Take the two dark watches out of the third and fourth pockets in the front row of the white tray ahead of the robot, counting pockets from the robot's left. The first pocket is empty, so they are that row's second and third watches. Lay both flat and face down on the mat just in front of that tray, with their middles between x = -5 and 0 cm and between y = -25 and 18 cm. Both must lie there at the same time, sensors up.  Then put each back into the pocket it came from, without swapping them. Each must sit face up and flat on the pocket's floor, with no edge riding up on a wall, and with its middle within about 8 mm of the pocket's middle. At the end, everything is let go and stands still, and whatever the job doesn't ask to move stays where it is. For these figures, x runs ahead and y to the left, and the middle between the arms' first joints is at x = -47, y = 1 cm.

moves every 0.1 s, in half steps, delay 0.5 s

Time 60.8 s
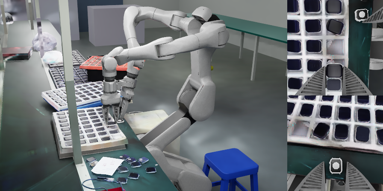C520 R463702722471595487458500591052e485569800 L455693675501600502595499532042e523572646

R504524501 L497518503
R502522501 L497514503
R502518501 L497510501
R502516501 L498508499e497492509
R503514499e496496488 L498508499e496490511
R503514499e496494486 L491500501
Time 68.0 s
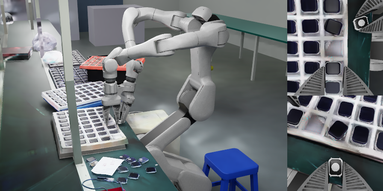C520 R465703714476595479443504582035e486568800 L458691678500600507595498531047e526567641

R512446502449510476500 L539472497549498517500
R506448500451510477500 L539472497549498517500
R508454503454510475500 L535476495547498516500
R509458503455510478500 L533480497544496513500e593550458
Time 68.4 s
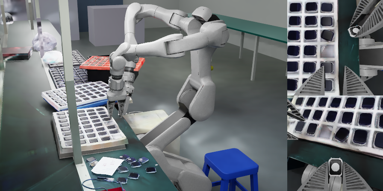C520 R469691713488589455448532579035e494567817 L463683679492596528595499531047e538566623

R515466505457510477500 L532482500542498513500e578550472
R518468504457508477500 L540492501541498510500
R522470503457508477500 L538488501540498512500
R523470502459508477500 L534482501540498514500
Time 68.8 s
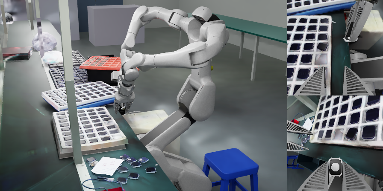C520 R473681711499569428461566564035e508574833 L470677680482579558595500530047e558572606

R523466495457508477500 L533482503540498514500
R527464490455508476500 L535482504542498513500
R538470475455508476500 L538480507544500513500
R543474462458506475500 L542480513543500515500
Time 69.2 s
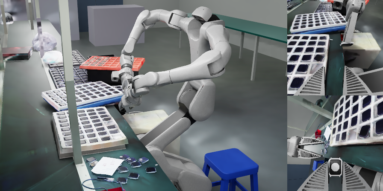C520 R477672711504542410476588540035e514580836 L476672682475557579595500531047e571581601

R540492459477502486500 L548476527545500516500
R531508460496500494500 L553470537547500516500
R511502474 L535482544528500510500
R501498490 L513496547508500503500
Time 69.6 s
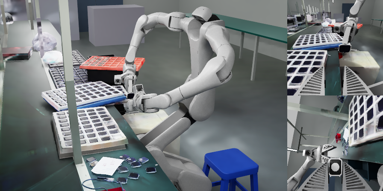C520 R482661706502506400494600506035e511587834 L483666683469524592595500532047e575593603

L500496530
L501498509e506506500
L498500499e506506500
L504506501
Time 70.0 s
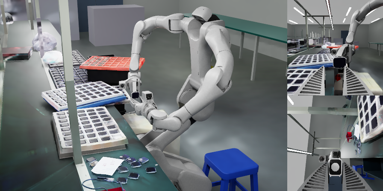C520 R487661700502500400499600500035e509592831 L490661690468499595595500532047e575603606

L506504502
hold
hold
hold
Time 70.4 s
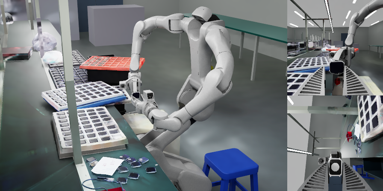C520 R487661700502500400499600500035e508592831 L490660692468499595595500532047e575604606

hold
hold
hold
L496500511501500498505
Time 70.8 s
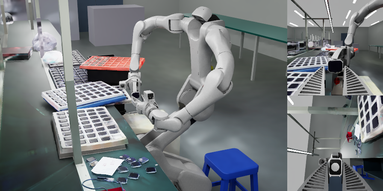C520 R487661700502500400499600500035e508592831 L490661692468499595595500532047e576605606

L495500521501500498505
L492500529
L493498532
L493498525
L493498519
L494498511
L498498506
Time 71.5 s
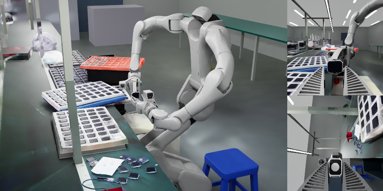C520 R487661700502500400499600500035e508592831 L490661695468499595595500532051e575605606

hold
hold
L497500501502500501485
L497500501502500501485
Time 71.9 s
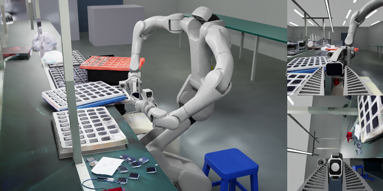C520 R487661700502500400499600500035e508592831 L489661699468499595595499532051e575605607

L500498500500500500492
L502498501500500500495
L502498501500500500495
L499500502500500500495
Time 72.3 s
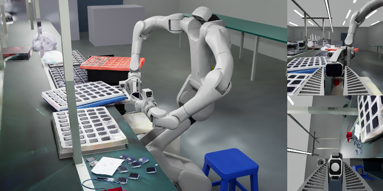C520 R487661700502500400499600500035e508592831 L489661699468499595595500532044e575605607

L500500500500500500505
hold
hold
hold
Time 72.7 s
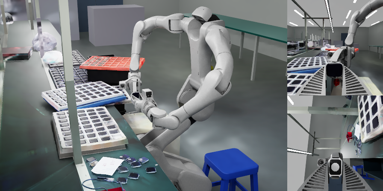C520 R487661700502500400499600500035e508592831 L489661699468499595595499532041e574605607

R500500500500500500520
R500500500500500500520
R500500500500500500514
hold
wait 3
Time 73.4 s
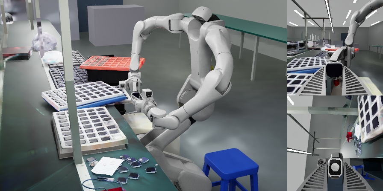C520 R487661700502500400499600500052e508592831 L489661699468499595595499532041e574605607

R494500517
R489500532
R484500552 L504500482
R480498563 L508502465
R480498557 L479514450487498495500
R483500543 L451528451472498490500
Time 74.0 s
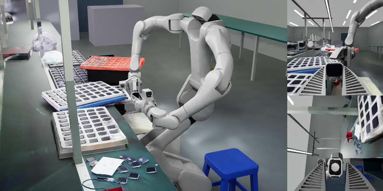C520 R487661701502500400499600500052e509592831 L489661699468499595595499532041e574605607

R492500523 L440526464460500488500
R499502510e509504505 L443518480458500487500
R503502503e507506505 L451512489458500487500
R503506503 L456512493460500488500
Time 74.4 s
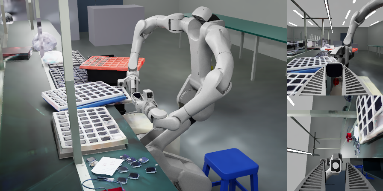C520 R483661712502500400499600500052e512590833 L488663693469505595595499531041e574601605

R505504504 L458508494462498489500
R504502501 L461510495462498489500e484464499
L463510498462500489500e471470505
L468514501462500487500
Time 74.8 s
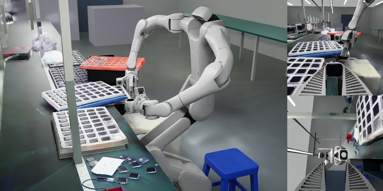C520 R482660714502500400499600500052e513590834 L479668690471531590595498531041e573592603

L467512503462502489500
L465510505462502489500
L460512505458500487500
L458512504456500487500
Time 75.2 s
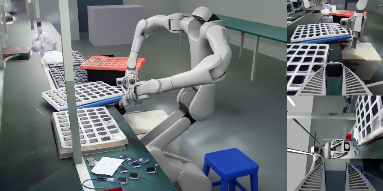C520 R482661714502500400499600500052e513591834 L472672689475560576595498532041e567582603

L456512506454502486500
L455516508452502485500
L456516510454502486500e392470615
L457516513458502487500e404474630
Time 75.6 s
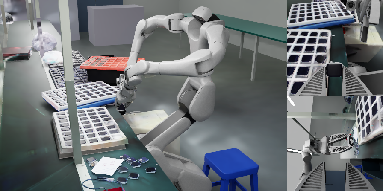C520 R482661714502500400499600500052e513591835 L467676688482578559595498532041e555577608

L465524515464502487500
L464522513467502491500
L468524512473502493500
L476530515477500494500
